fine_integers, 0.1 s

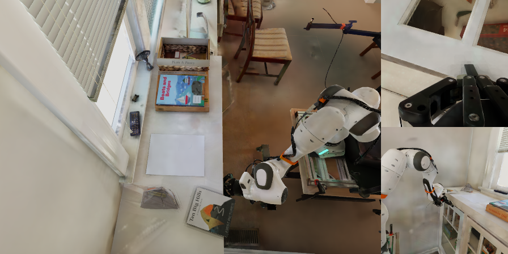R 636 334 -116, 74 -21 -64, 0 95 -31, 0. Camera 763 595 1024, 4 -46 -89, -100 -9 1
63645,33422,-11571,-1671,22868,-3665,19

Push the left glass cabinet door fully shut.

63879,34418,-12279,-1808,22631,-3532,45
